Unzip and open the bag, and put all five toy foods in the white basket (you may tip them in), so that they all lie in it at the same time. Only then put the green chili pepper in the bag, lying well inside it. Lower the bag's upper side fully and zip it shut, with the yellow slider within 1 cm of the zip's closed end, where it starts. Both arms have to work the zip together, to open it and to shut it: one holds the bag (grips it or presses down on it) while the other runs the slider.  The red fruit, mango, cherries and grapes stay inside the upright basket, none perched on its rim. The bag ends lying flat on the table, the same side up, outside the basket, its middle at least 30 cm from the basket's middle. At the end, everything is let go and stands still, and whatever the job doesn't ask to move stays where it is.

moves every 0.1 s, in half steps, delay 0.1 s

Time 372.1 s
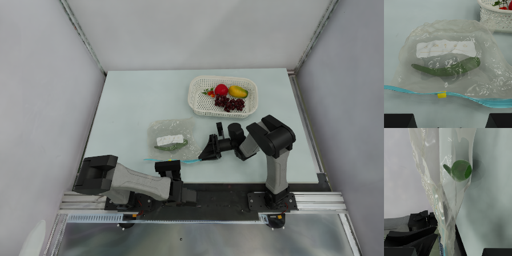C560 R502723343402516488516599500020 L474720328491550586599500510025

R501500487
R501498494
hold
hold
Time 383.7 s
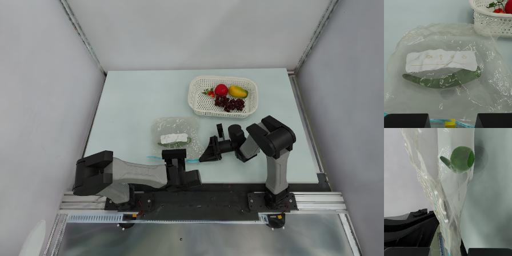C560 R502723341402516488517599499007 L478723341493550586600502507011

L532494495
L530494496
L525494495
L518494496
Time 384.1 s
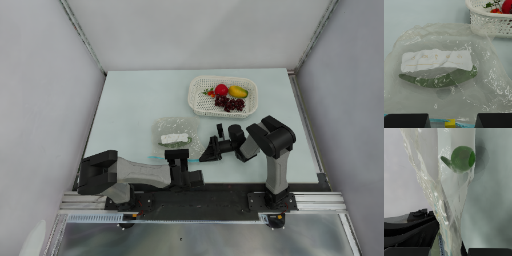C560 R502723341402516488517599499007 L481723341494550586600501507011

L516494497
L516494497
L516494497
L513494495
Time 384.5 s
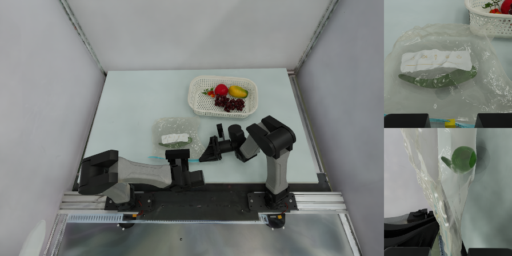C560 R502723341402516488516599499007 L482722341494550586600502507011

L509496496
L508496498
L506498499
L504498499
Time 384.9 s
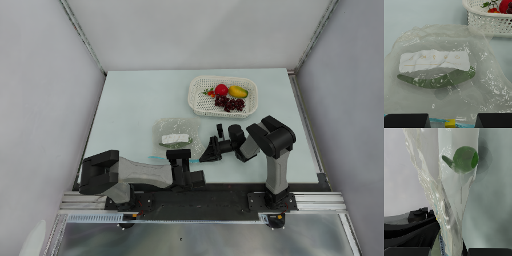C560 R502723341402516487516599499007 L482722340494550586600502506011

hold
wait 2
R498502502502502500493
R498502502502502500493
R500504502500502498495
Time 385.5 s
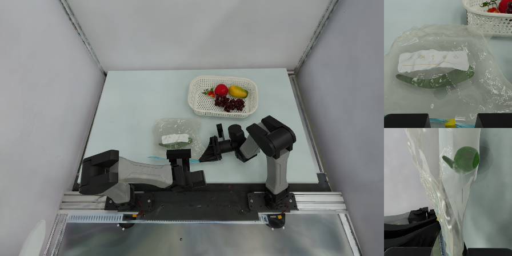C560 R502722341402515487516599500005 L483722340494551586600501506011

R500504500500502498496
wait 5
R502504502
hold
hold
hold
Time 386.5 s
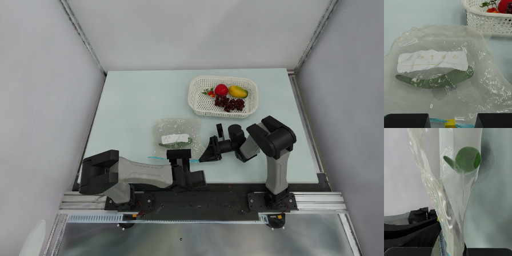C560 R502722340402516487516599499005 L483722340495551586600501506011

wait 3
R498502500 L508498500
R494502501 L515498501
R492502502 L523498501
R490502502 L529498500
R488502502 L529498500
R486502503 L529498500
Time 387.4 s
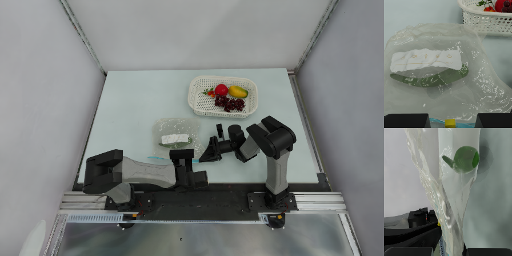C560 R502722340402516488516599499005 L487722340495551586600501505011

R484500503 L525496501
R484500503 L523496501
R484500503 L517496503
R485500505 L517496503
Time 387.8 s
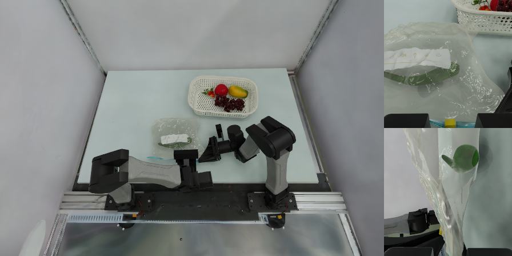C560 R501722340402516488517599499005 L490723340496552585600501505011

R485502505 L517496505
R485502505 L517496505
R485502505 L511496504
R487502505 L505496505
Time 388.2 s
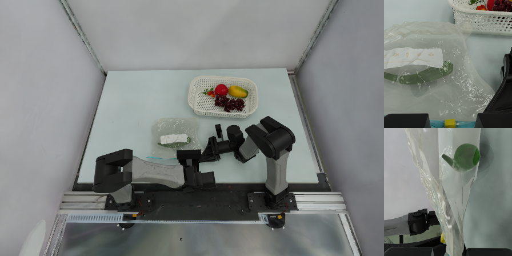C560 R500722340402517488517599500005 L493723339496552585600501504011

R489502504 L501496506
R489502506 L501496506
R489502506 L501498506
R491504506 L499498506
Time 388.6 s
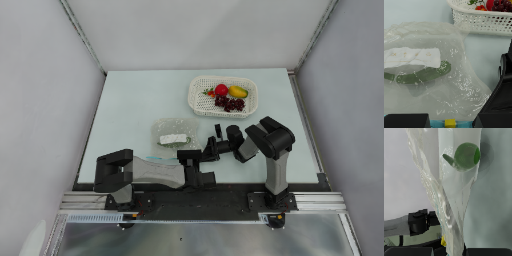C560 R499722340402516488516599500005 L493722339496552585600500505011

R495504503 L499498504
R498504502 L499498504
L499498504
L498498502
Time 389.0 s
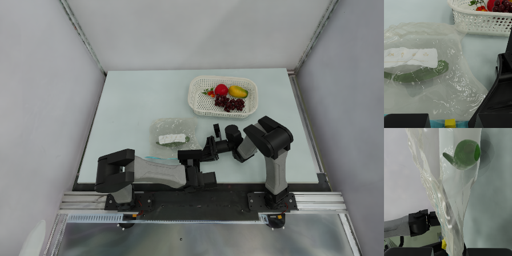C560 R499722341402516487516599500005 L493723340495551586600501505011

hold
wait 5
R502502502500500500514
R502502502500500500510
R500502500500500500509
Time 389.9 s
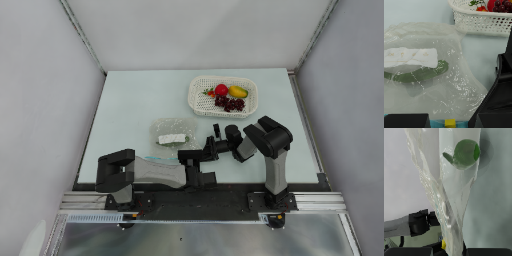C560 R499724341402517489517598498021 L493722340494550586600501506011

R501492496500496502494
R501492496
R502494498
R501492496
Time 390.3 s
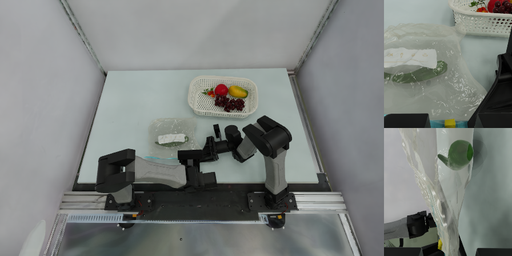C560 R499724341402517488517599498015 L493722340494551586600502506011

R501492496
R501492496
R510492498
R518494498
R522494499
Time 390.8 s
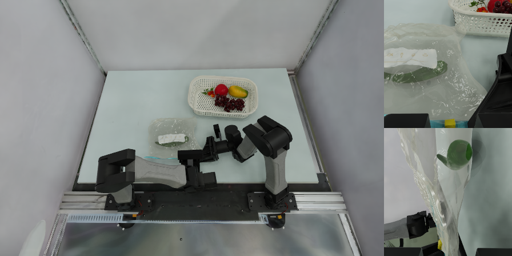C560 R499724341402517488518598498015 L493722340494551586600502506011

R527494501
R527494501
R527496501
R527496501
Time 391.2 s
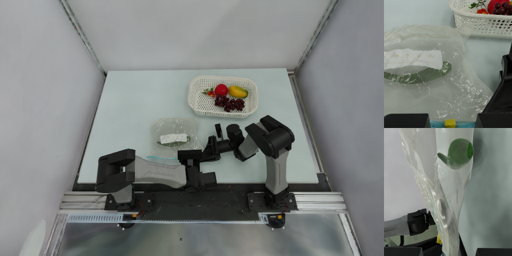C560 R502723341402517487517598498015 L493722340494550587600502506011

R527496501
R520496500
R514494499
R510494500
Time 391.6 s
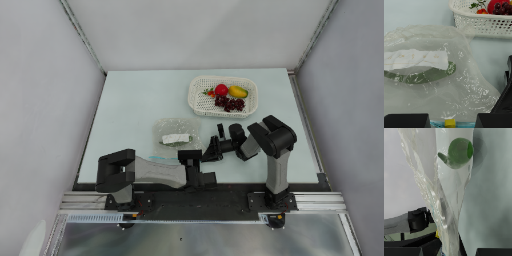C560 R504724341402517486517598498015 L493722340494550587600502506011

R510494500
R508494500
R508494500
R506496499
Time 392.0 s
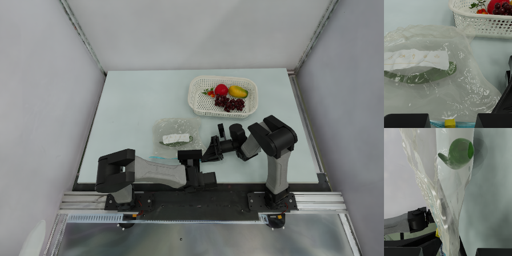C560 R504723341402517487517598498015 L493722340494550587600501506011

R504496499
R502496500
R500496500
R500496498
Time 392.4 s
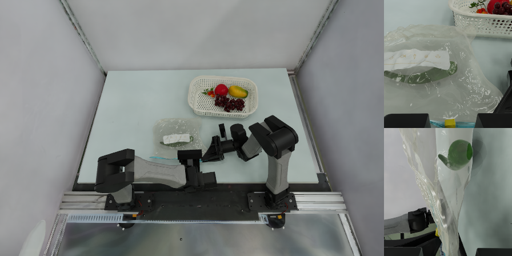C560 R505723341402517488517598498015 L493722340495550586600501506011

R500496498
hold
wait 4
R500496498500498502510
R500492498500498502510
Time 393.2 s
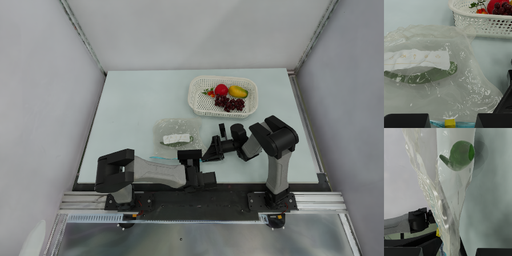C560 R505723342402517488517599499018 L493722340495550586600501506011

R499492496500498500506
R499494496
R507500496
R513504495
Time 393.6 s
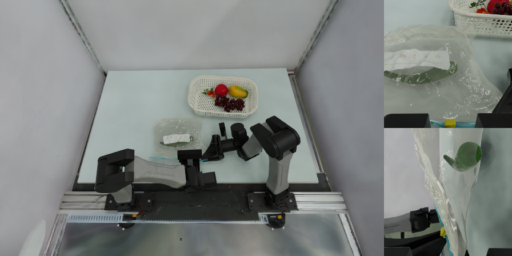C560 R505722342402516488516599500024 L493722340495550586600501506011

R520504496
R520502496
R520500496
R519500494
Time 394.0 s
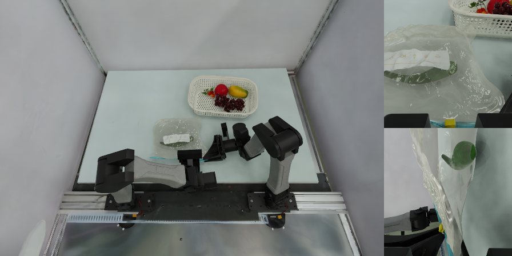C560 R507722342402517488517599499024 L493722340495550586600501506011

R515502495
R509502496
R505502495
R503502495
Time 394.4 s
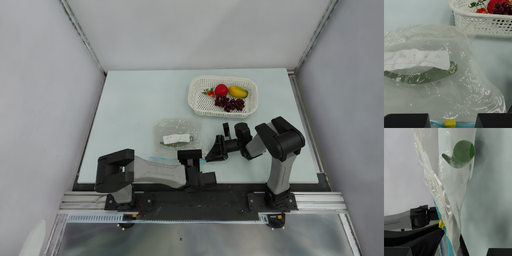C560 R509722341402516488516599500024 L493722340495550586600501506011

R501502496
R502502498
R502502498
hold
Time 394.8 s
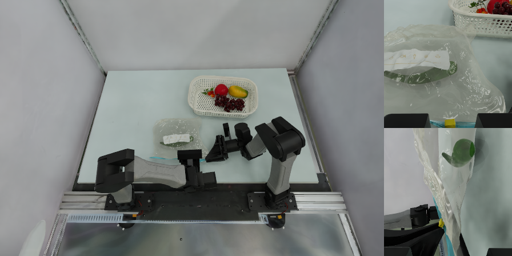C560 R510722341402516487516599500024 L493722340495550586600501506011

hold
hold
R502502502498500500494
R504504501498500500494
R504504501498500500493
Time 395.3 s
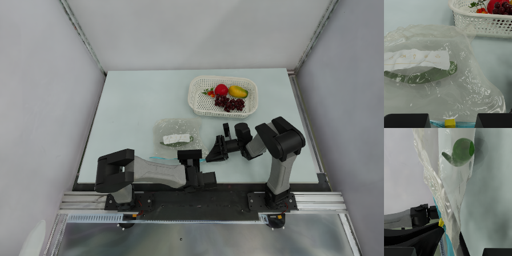C560 R510722341402516487516599500015 L493722340495550586600501506011

R502504500
R502504498
R502506498
R502506498
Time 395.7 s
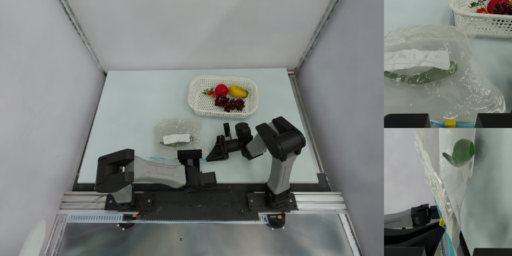C560 R510721341402516487516599499012 L493722340495550586600501506011

R500506500
R500506500
R500504500
R500504500
R500504500
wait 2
R500500502502502500496
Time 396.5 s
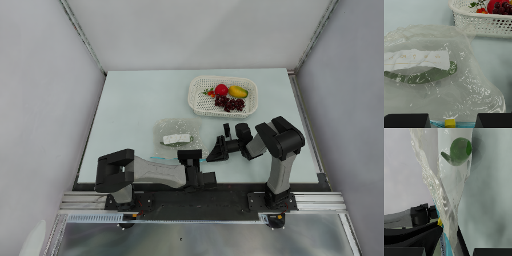C560 R510722341402516487516599499012 L493722340495550586600501506011

hold
hold
R500500502502502500505
hold
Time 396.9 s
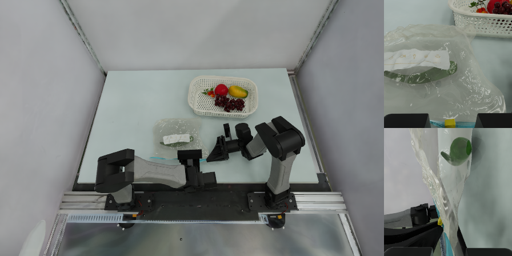C560 R510722341402516487516599499006 L493722340495551586600501506011

hold
hold
R498500502500500500495
R498500502500500500495
hold
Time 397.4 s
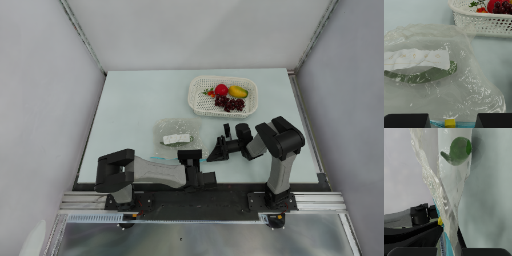C560 R511722341402516487516599499001 L493722340495551586600501506011

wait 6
L506500501
L515498501
L520498500
L528498498
L528496498
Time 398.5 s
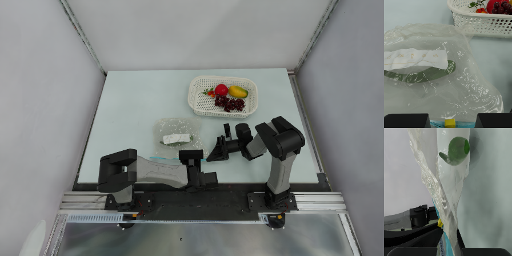C560 R510723341402517488517599499001 L494723340494550586600502506011

R500496498 L528496496
R500496498 L522496495
R499496496 L523496495
R499496496 L523494495
